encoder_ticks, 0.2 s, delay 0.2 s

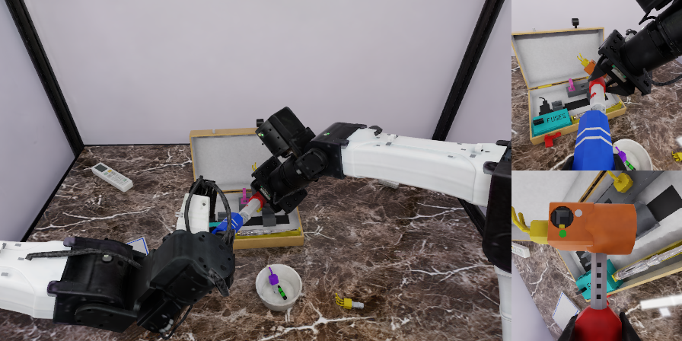R joints 52 115 99 -39 2 86, 348 -8 152, 40 42 -81, -49 -65 -58, 30. L joints -82 83 59 -17 -55 -42, 190 58 223, 87 -32 -38, -30 -95 11, 30. Camera -169 -1 663, 76 0 -65, 0 -100 -1
2644,3352,3175,1604,2073,3031,30,1117,2992,2720,1855,1419,1573,30

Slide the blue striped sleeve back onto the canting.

2644,3352,3175,1606,2074,3033,17,1134,3013,2710,1909,1439,1613,23
